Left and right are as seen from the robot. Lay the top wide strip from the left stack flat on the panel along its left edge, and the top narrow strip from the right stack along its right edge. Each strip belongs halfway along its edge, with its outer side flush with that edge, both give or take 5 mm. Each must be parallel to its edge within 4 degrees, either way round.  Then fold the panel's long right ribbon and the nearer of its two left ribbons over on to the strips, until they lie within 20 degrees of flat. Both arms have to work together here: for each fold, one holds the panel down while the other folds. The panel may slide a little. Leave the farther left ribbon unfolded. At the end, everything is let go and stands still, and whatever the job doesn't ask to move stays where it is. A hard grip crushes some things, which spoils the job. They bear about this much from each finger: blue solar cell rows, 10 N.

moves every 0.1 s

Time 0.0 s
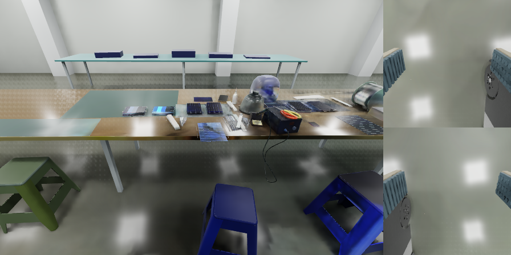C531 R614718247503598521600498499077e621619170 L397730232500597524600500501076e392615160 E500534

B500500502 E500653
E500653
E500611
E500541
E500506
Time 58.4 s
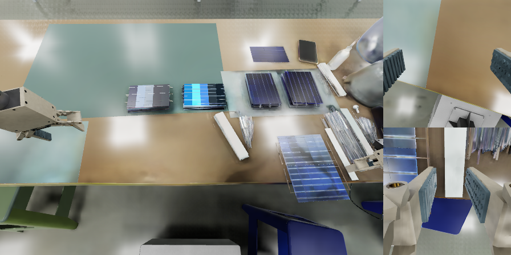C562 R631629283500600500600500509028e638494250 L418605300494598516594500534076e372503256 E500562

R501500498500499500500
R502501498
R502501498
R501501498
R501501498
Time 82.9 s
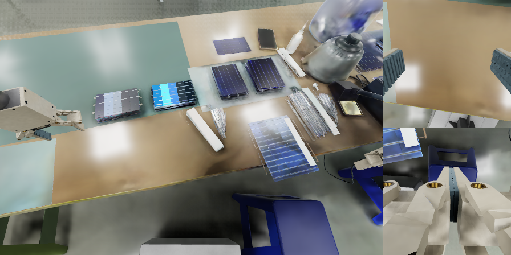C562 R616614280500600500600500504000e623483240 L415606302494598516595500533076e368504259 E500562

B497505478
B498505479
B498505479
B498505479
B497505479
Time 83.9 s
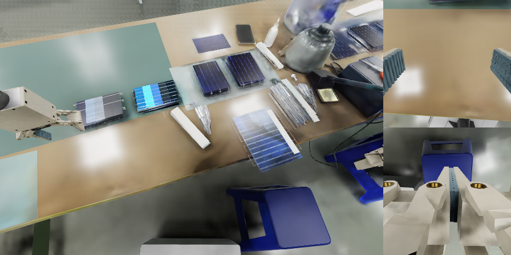C562 R614614282500600500600500504000e621483242 L413605303494598516594500533076e366504260 E500562

B498505478
B498505479
B498505479
B498505479
B498505479
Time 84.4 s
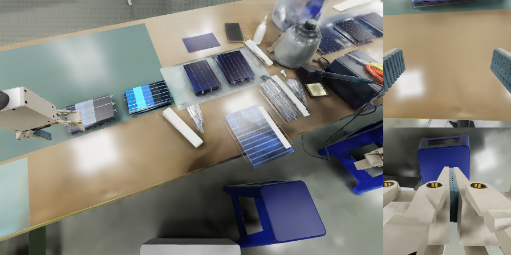C562 R614610277500600500600500503000e621479237 L413602299494598516595500532076e366500257 E500562

B498505479
B498505478
B498505478
B498505478
B498505479
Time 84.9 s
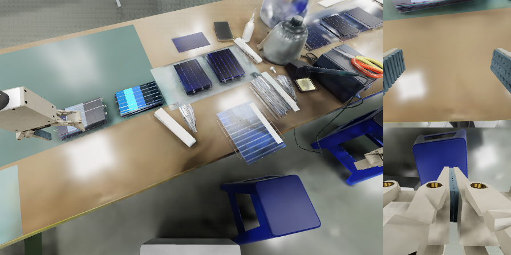C562 R615613277500600500600500502000e622482237 L415605302495598517595500531076e367503260 E500562

B498505479
B498505479
B498505479
B498505479
B498506479
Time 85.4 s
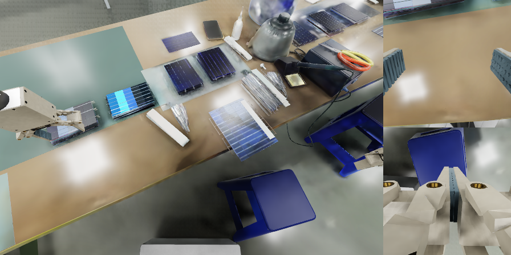C562 R618618282500600500600500506000e626487243 L417610300494598516594500534076e371509257 E500562

B498506478
B498506478
B498505478
B499505479
B499505479
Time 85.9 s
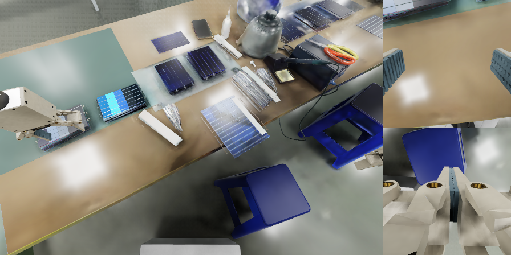C562 R616613279500600500600500504000e623482239 L415605300494598516594500533076e368503258 E500562

B499506479
B499506479
B499506479
B499506478
B499506478
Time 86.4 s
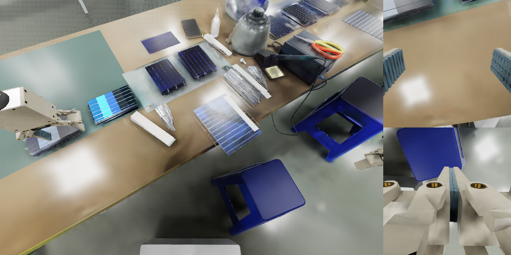C562 R620612278500600500600500503000e628482238 L419604300494598516595500532076e372503258 E500562

B501502478
B503499479
B505496479
B506494479
B506493479
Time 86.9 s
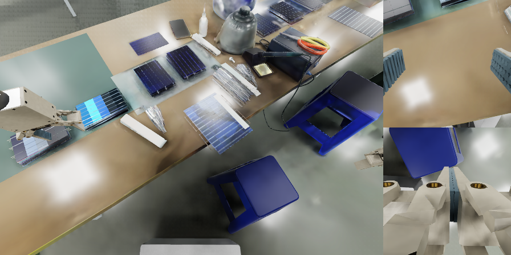C561 R619613283500600500600500504000e626482244 L418604305494598516594500533076e371503262 E500562

B506493478
B506493478
B507493478
B507493479
B507493479
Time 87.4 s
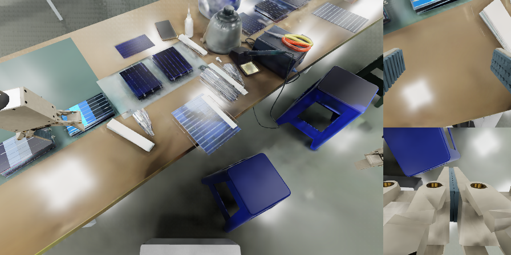C562 R616612280500600500600500504000e623481240 L415604300494598516594500533076e368502257 E500562

B507493479
B507493479
B507493479
B507493479
B506493478
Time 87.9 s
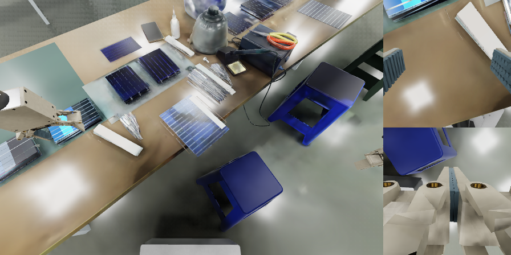C562 R617614279500600500600500505000e625484240 L416606300494598516594500534076e370505256 E500562

B506493478
B506493478
B507493479
B507492479
B507492479
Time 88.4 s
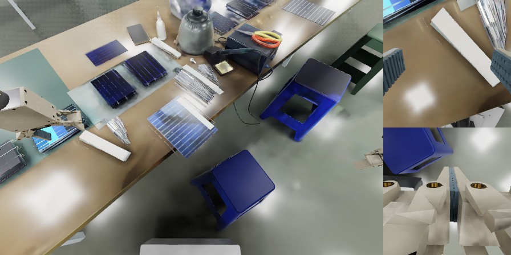C562 R621613277500600500600500504000e628482237 L420605298494598516594500533076e373503255 E500562

B506492479
B506492479
B506492478
B506492479
B504494484
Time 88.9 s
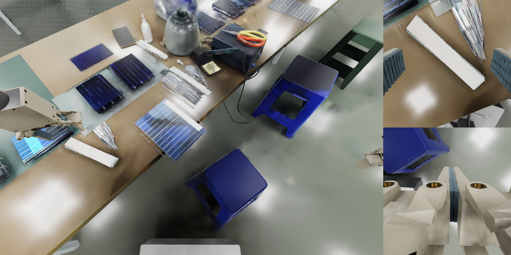C562 R616614280500600500600500504000e623484241 L415606301494598516594500533076e368505258 E500562

B502496490
B501498495
hold
hold
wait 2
L500502499499496500500
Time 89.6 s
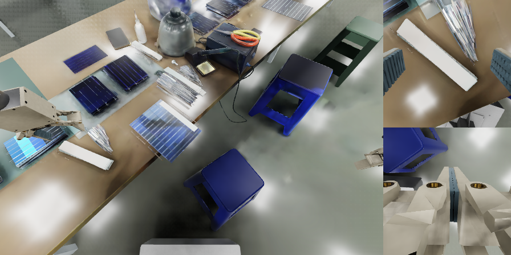C563 R615617276500600500600500505000e623486237 L414609296494599516594500535076e367507253 E500562

L500504497499493499500
L499506496498489498494
L499508496498485498494
L499509496498484498490
L499508495497485498493
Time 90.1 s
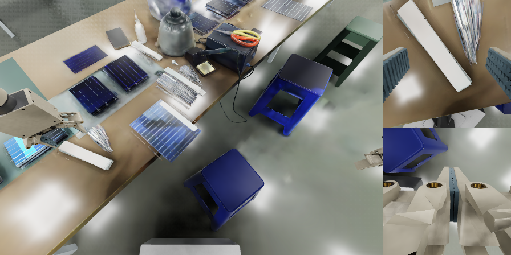C563 R615617276500600500600500505000e623486237 L413613294494599511582499557068e369508254 E500562

L499505497498492499500
L499505498499492499494e496507502
L499506497499488498495e495507502
L500505497498490498500
L499504497498491499494
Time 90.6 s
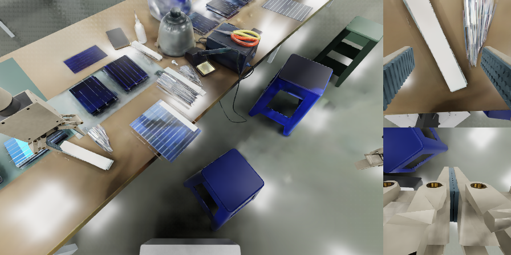C563 R615617276500600500600500505000e623486237 L413615292495600507570498571061e368510255 E500562

L499505497499491499495
L500505497499491498500
L500503498499494499500
L499503498499494499495
L499504498499493499495
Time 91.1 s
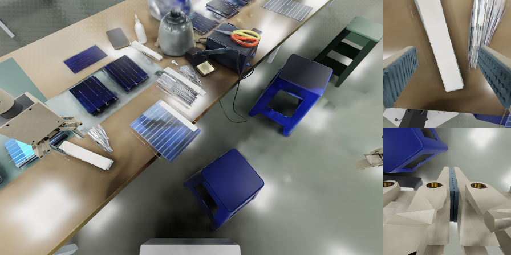C563 R615617276500600500600500505000e623486237 L413617291497600504559498580056e368511255 E500562

L499504498499494499500
L500503498499494499500
L500503498499495499500
L500502499499497500500e496506502
L499502499499496500495e496506502
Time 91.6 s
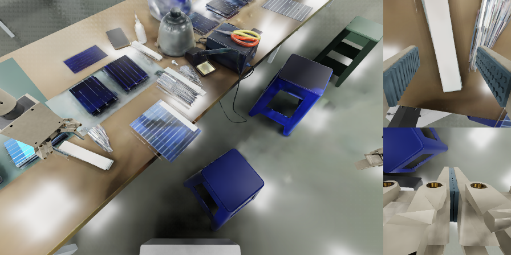C563 R615617276500600500600500505000e623486237 L413619290498600502552499586053e367512256 E500562

L500502499500496499495
L500502499500496499500
L500502499499496499500
L499502499499496500500
L499502499499496500500
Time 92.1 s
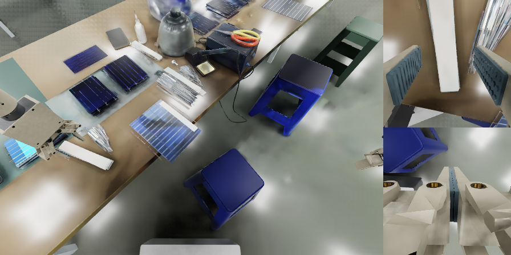C563 R615617276500600500600500505000e623486237 L413620290499600501545500589050e366513256 E500562

L500502498499496499500
L500502499500497499500
L500502499500497500500
L499502499499496500500
L499502499499496499500e496505501
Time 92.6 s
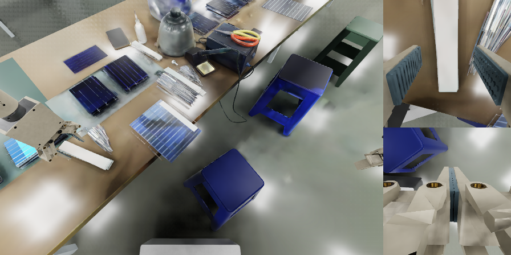C563 R615617276500600500600500505000e623486237 L413621289500600500539500592050e366514256 E500562

hold
hold
hold
hold
hold
L500501500500500500486
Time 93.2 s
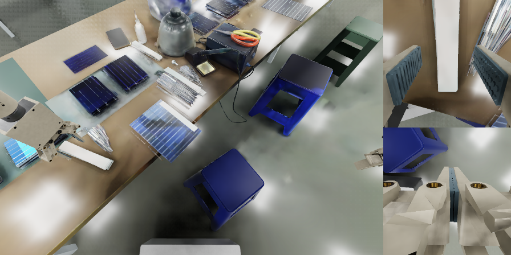C563 R615617276500600500600500505000e623486237 L413621289500600500538500592048e365515256 E500562

L500502500500499500486
L500502499500499500490
L500503499
L500503500
L500502500
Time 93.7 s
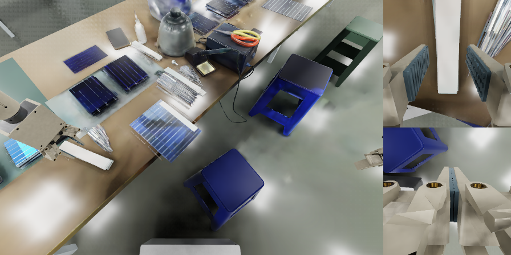C563 R615617276500600500600500505000e623486237 L413622289500600500537500593037e365515257 E500562

L500502500
hold
L500502500500500500489
L500503500500500500489
L500503500500500500492
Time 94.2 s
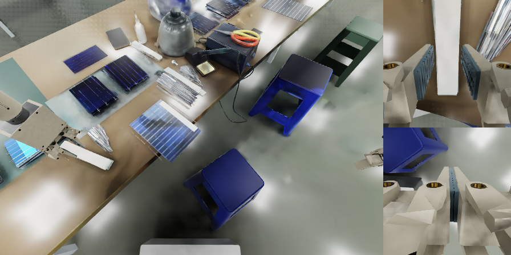C563 R615617276500600500600500505000e623486237 L413624289500600500537500593027e365516257 E500562

L500502500
L500502500e497507502
L500502500e497507502
L501503500
hold
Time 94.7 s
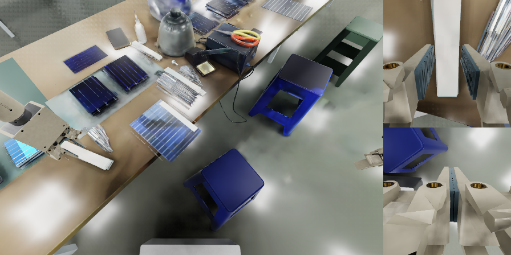C563 R615617276500600500600500505000e623486237 L413625289500600500537500593026e365518257 E500562

L500502500500500500491
L500502500500500500491
L500502500500500500494
L500502500
L500503499
